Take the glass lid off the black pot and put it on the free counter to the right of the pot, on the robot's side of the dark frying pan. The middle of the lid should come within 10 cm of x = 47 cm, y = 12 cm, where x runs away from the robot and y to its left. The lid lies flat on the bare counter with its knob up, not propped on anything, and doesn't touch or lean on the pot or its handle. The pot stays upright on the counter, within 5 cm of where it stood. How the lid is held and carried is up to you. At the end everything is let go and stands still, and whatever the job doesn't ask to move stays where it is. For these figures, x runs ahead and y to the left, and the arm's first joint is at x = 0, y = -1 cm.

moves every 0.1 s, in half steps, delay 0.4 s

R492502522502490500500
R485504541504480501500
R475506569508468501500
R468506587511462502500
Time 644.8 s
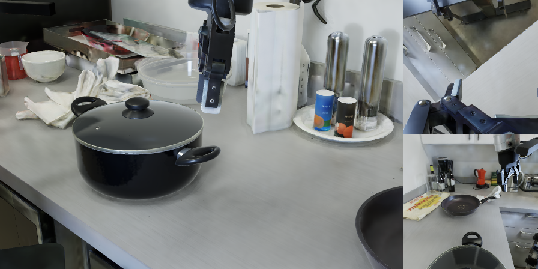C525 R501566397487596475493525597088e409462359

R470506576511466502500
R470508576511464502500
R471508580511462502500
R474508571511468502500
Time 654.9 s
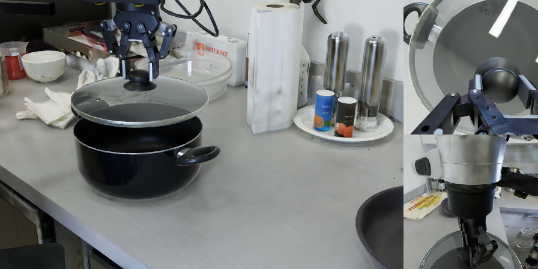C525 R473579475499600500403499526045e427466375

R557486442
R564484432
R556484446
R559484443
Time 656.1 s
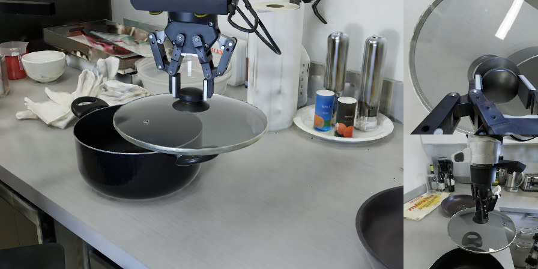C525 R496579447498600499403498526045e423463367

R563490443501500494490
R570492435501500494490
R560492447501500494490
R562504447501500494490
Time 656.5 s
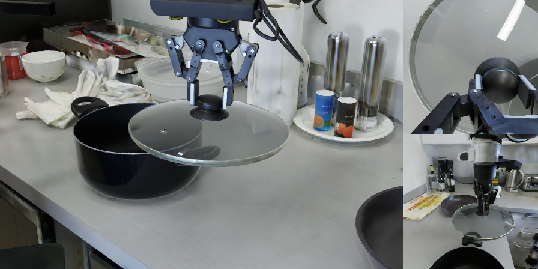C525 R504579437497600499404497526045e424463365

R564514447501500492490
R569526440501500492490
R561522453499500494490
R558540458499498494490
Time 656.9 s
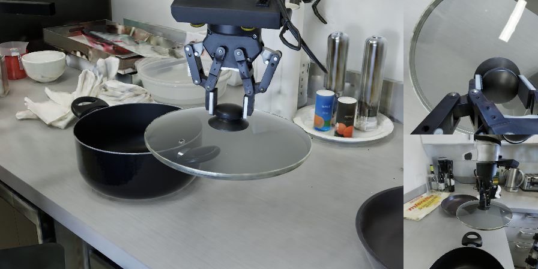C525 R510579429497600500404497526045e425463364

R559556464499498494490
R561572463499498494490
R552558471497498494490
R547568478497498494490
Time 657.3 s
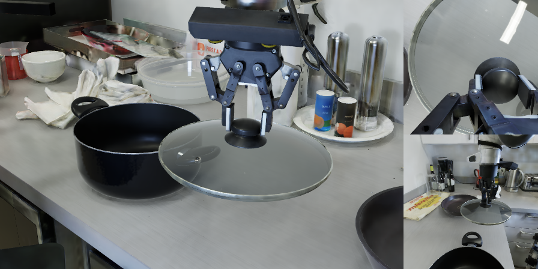C525 R516582421497600501404497527045e427463364

R542574485497498492490
R538586487497498492490
R533570490497498494490
R531574493497498494490
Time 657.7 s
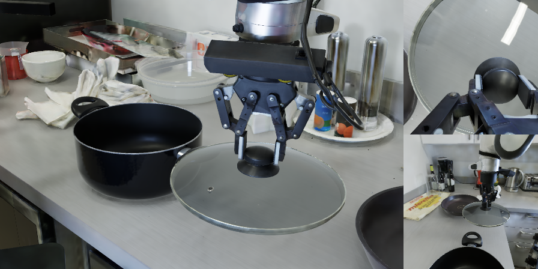C525 R520591416497600501404497527045e433465365

R530574497497498494490
R528572499497500492490
R526560500497500494490
R525554502499502494490
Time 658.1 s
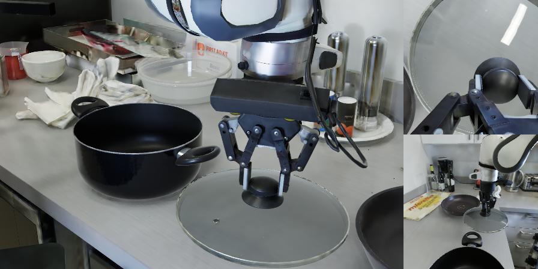C525 R521602414497600501404497526045e440467367

R525544502499502494490
R525538502499502492490
R525532502499500492490
R523528502499500494490
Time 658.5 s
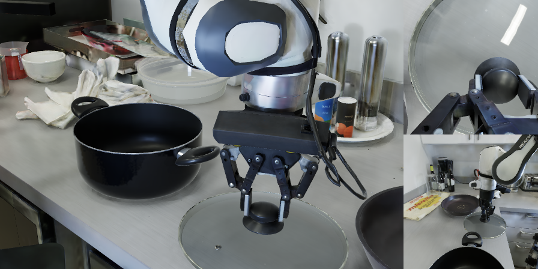C525 R522612414497600500403497526045e447470369

R523522502497502494490
R523520502497502494490
R523520504499502494490
R523522506499500494490
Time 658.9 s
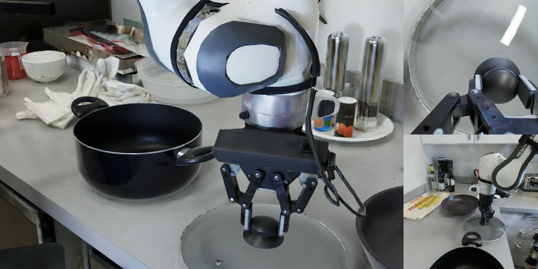C525 R522618413497600501403497526045e451472370

R523520506499500494490
R523516504
R521514505
R519514505
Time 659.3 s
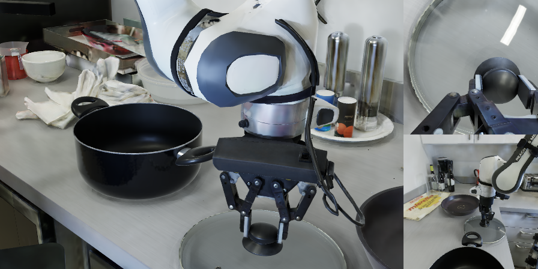C525 R522620413497600501403497526045e453473371

R519514505
R519514505
R517514503
R515510504
R508508501
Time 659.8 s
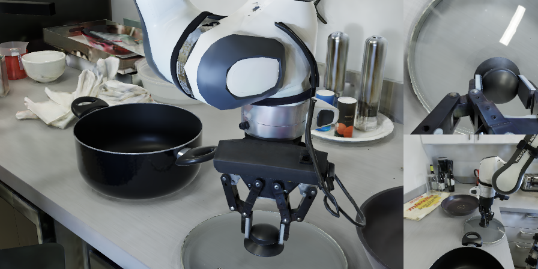C525 R523621413498600501403498525045e453473371

R504508499
R500508498
R498508498
R498508498
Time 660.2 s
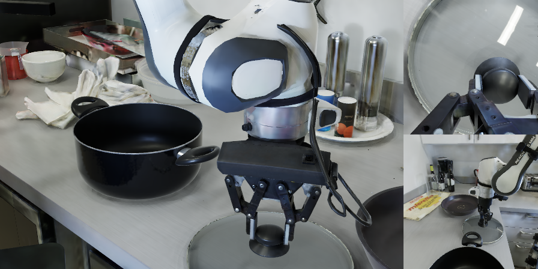C525 R525621414500600500403500526045e454474371

R498508498498500500540
R498508498498500500540
R498506498500500502540
R498502498500500502536
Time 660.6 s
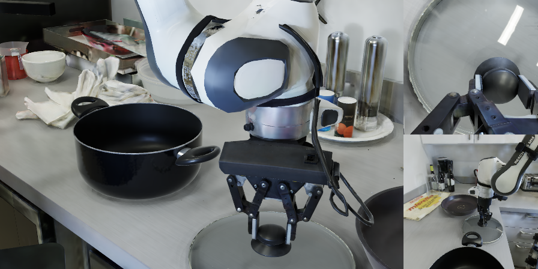C525 R525621414500600500403500526045e455474371

R498482500500500500526
R498464500502500500517
R498426500502500500507
R493390497
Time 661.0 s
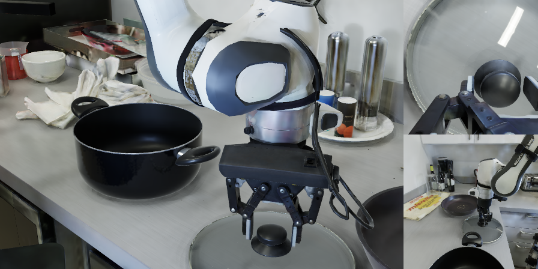C525 R525623414500600499403500526066e456475371

R487360496
R479344495
R473378496
R471420495
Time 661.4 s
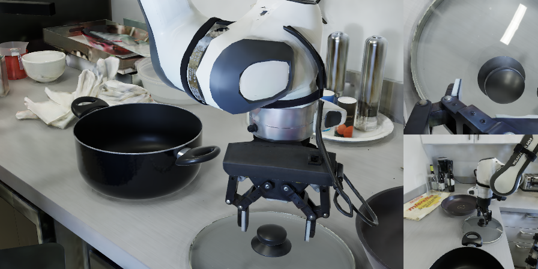C525 R528619414501600500404501527088e453474371

R469460495
R469482495
R469490495501496506500
R471488495501496506500
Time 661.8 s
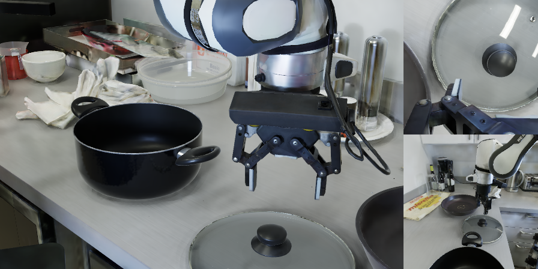C525 R529603415502600500404502527088e445469368

R475486496
R483486495
R489488496
R495492497
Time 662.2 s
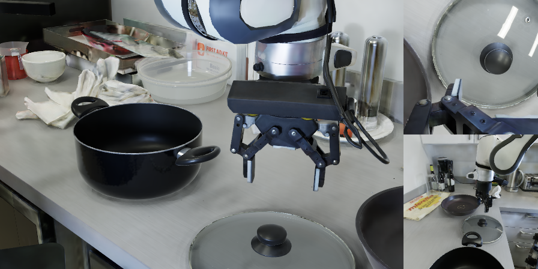C525 R528601414501600500404501527088e443468367

hold
hold
R502504502
R502504502
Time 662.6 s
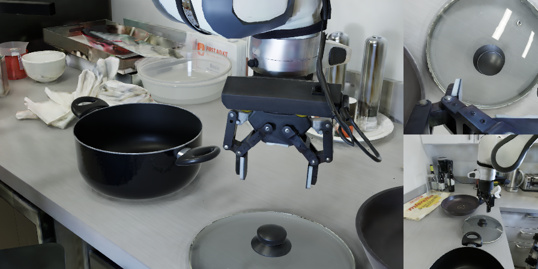C525 R525600414499600500403499526088e441467367

R502504502
R502504502
R502504502
R502504502
R502504502
R502504502
R502504502
R502502502
R504502501
R505502503
R505500503
R505500503
R505498503
R505498503
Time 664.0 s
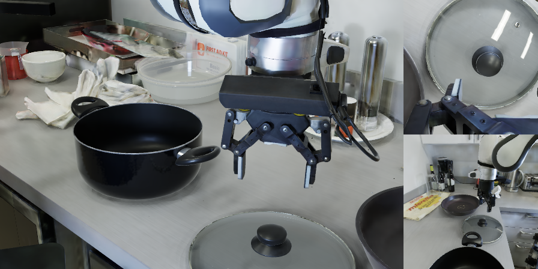C525 R525600414499600500403499526088e440467366

R505498503
R504500501
hold
hold
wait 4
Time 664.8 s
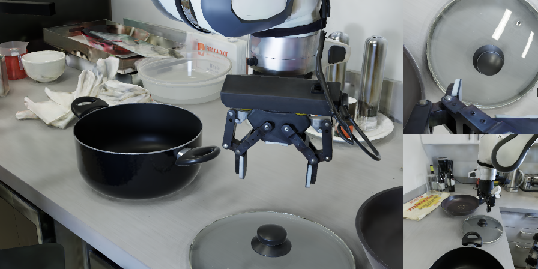C525 R525600414499600500403499526088e440467366

hold
hold
hold
hold
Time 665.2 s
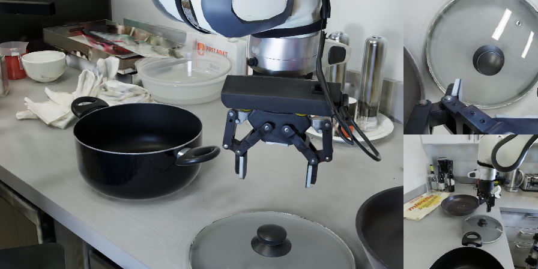C525 R525600414499600500403499526088e440467366

done
